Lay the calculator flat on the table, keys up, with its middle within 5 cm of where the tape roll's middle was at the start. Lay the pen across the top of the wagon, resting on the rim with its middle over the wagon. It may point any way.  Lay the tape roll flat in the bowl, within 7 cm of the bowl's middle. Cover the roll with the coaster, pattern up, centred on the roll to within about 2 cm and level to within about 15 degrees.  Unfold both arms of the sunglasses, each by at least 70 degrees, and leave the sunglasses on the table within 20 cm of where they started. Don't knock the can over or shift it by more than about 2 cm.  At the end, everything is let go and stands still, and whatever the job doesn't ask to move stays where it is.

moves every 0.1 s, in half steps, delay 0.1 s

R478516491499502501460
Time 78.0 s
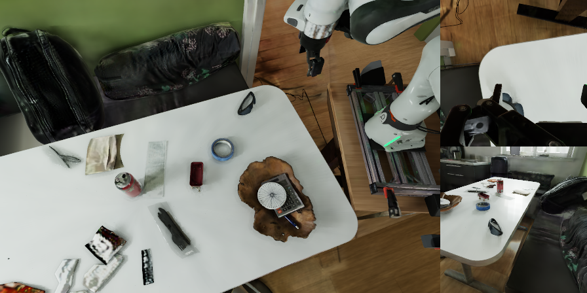C562 R570641398518596521516519403089e671539366

R454534481497504503460
R431548471494506506460
R434544474496506504460
R427546473496508504468
R421546473494510506478
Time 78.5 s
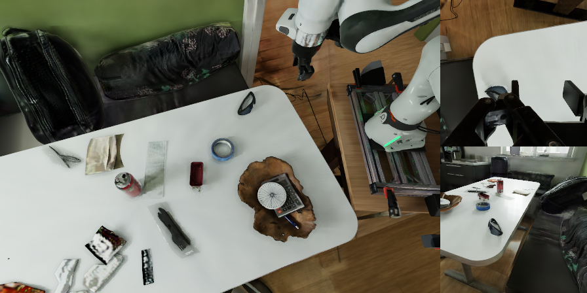C562 R564647395516597520515517403050e665538366

R414550468494510506488
R428540474496510504500
R426542474496510504500
R421544473494510506500
R413550470493510507500
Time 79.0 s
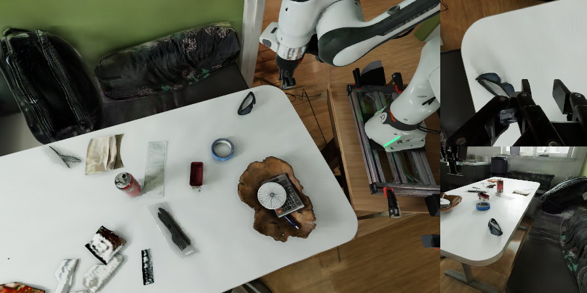C562 R552656390514598516511515402033e652539367

R428542474494508506500
R426544474496508504500
R420546471494510506500
R413550467494510506500
R427542473494508506500
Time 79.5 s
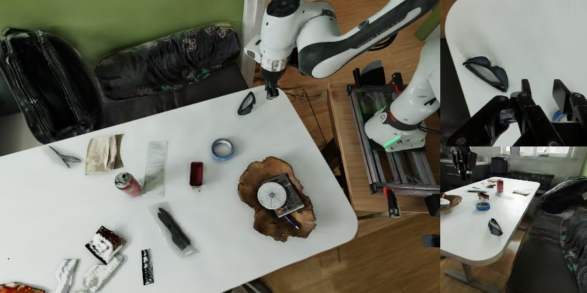C562 R540664385511599513507512401033e639542368

R424546473494508506500
R420548471494510506500
R414550468494510506500
R427542473494510506500
R424546473494510506500
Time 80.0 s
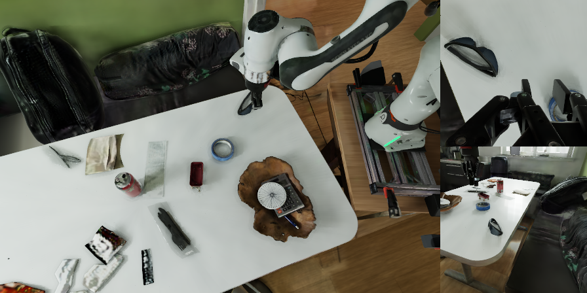C562 R529672381509599509503509400033e627547369

R420548471494510506500
R413552470494510506500
R427542473494508506500
R424546473494508506500
R420548471494510506500
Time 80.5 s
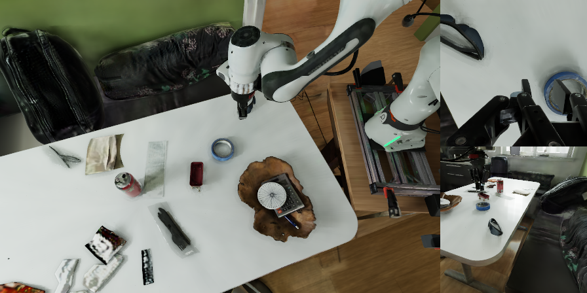C562 R517681376506600506500506400033e616553369

R416550470493510507500
R424544473494510506500
R431542474494508506500
R438536479496508504500
R442530480496508504500
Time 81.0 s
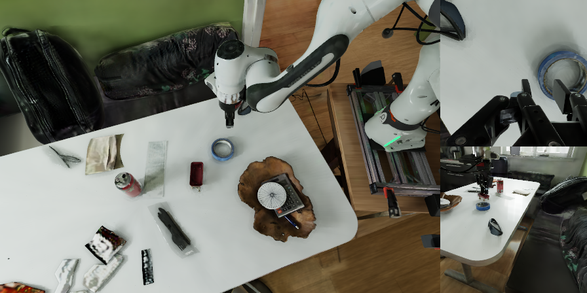C562 R506689372504600503496503400033e606561369

R450524482496508504500
R455520485496506504500
R462518486496506504500
R466514488497506503500
R469514488497506503500
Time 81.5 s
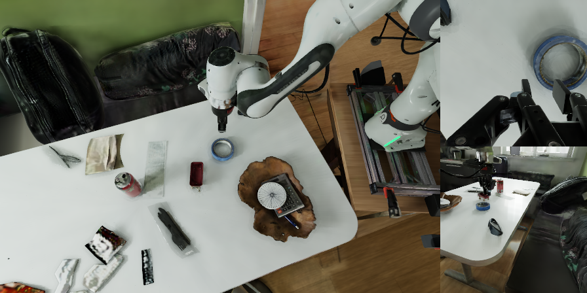C562 R500693370502600502494502400033e601566369

R472512488497506503500
R472512488497506503500
R476510490497504503500
R480506491
R485504493
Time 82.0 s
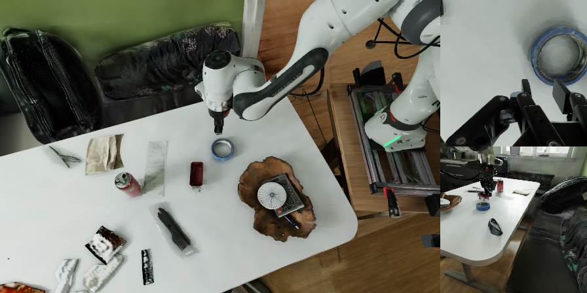C562 R497695368502600501493501400033e599569368

R487502493
R489500494
R490500496
R494502497
hold
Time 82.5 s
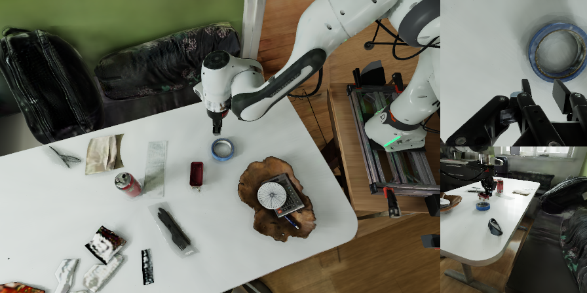C562 R495695368501600500492500400033e598569368

hold
hold
hold
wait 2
R516524502
R531550504
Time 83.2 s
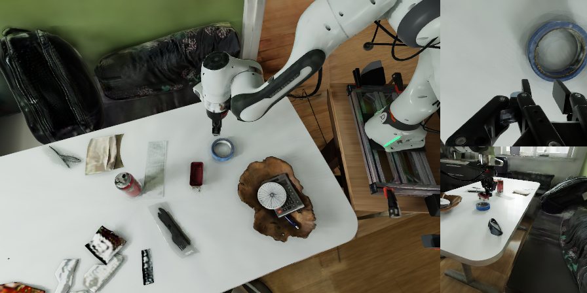C562 R495696368501600500492500400033e598570368

R537558504
R538574505
R534582506
R525562506
R517560506
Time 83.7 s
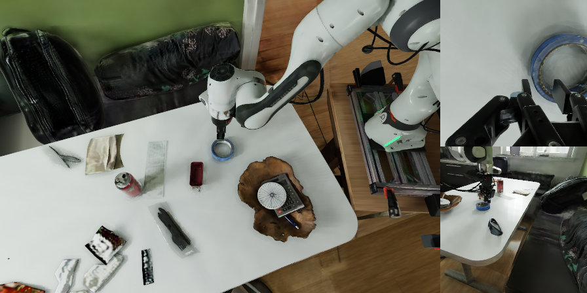C562 R499707367501600500492500400033e596573369

R511558506
R507546507
R504536507
R501520507503500500466
R500508508503500500466
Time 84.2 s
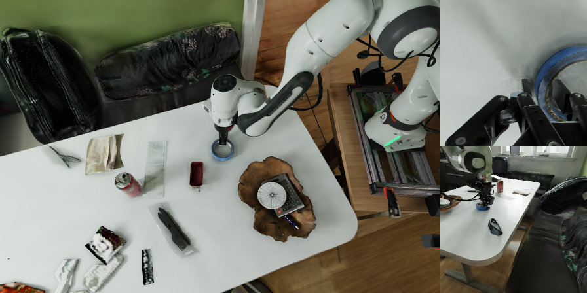C562 R501717367501600499492499400032e593577369

R498500507503500500469
R498498507503500500479
R503500509503500500487
R504500507501500499487
R504500507501498499487
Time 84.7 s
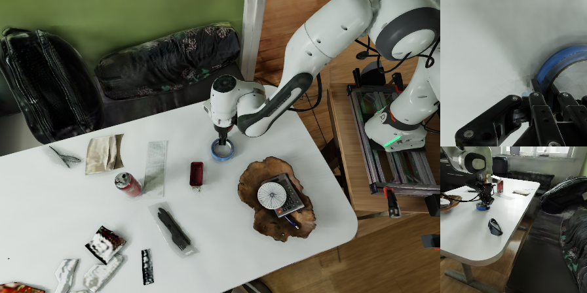C562 R501718367501600499491499400013e593578369

R504500504
R504500504
R504500504
R504500504
R504470504
R504440504
R504410504
R506388500
R510406496
R516436496
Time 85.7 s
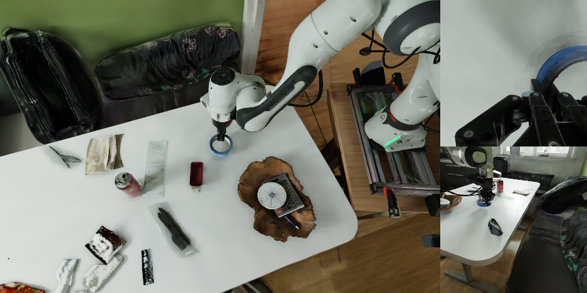C562 R499709369500600500491500400013e595574369

R520468495
R521488496
R520494495
R514490495
R507486496
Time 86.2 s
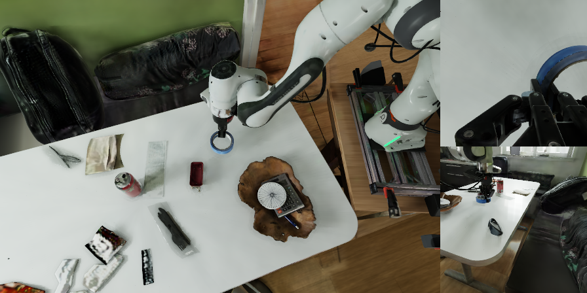C562 R500704369501600500491500400013e597571369

R503486497
R500490497
hold
hold
R499506501
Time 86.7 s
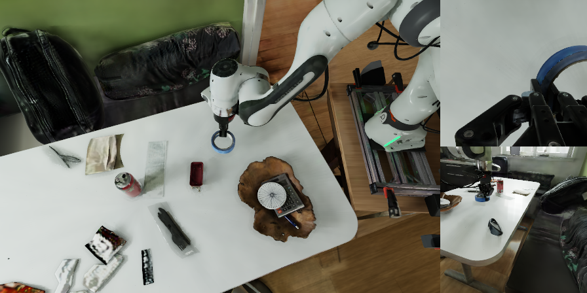C562 R501702368501600500492500400013e599569368

R499506501
R497504503
R496504501
R496504501
R496504498
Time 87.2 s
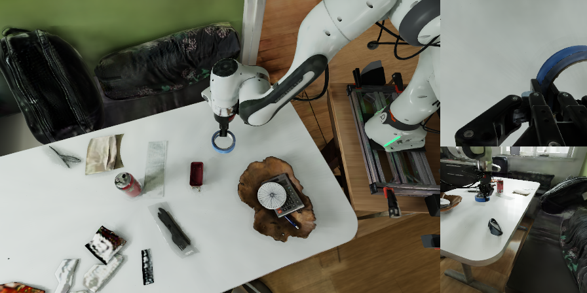C562 R502702368501600500492500400013e599569369

R496504498
R496504498
R496504501
R496504501
R521504516501510501490
R547504532501518501490
R565504543501524501490
R584498550500530503490
R594490549500532503490
R595482545500534503490
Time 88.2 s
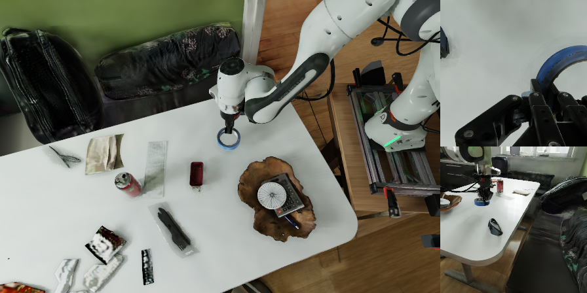C562 R509706375502600500484501401013e601567370

R597480543498534504490
R597480540498536504490
R594482540498534504490
R595482542498536504490
R595482545500536506490
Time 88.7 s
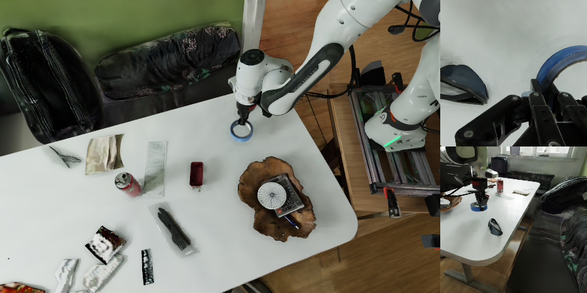C562 R525706384503600500468501405013e607560373

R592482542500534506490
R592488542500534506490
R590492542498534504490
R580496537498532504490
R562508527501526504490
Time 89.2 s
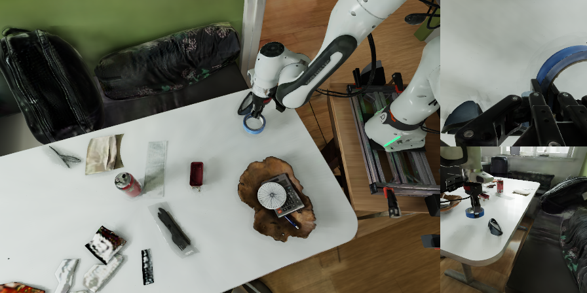C562 R540708393503600500453501412013e613556374

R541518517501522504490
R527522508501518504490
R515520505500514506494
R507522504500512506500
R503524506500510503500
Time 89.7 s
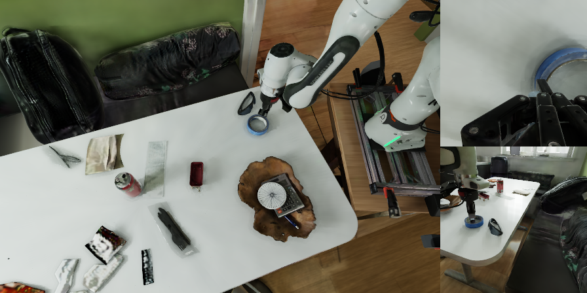C562 R547711395502600500447501416000e614555375

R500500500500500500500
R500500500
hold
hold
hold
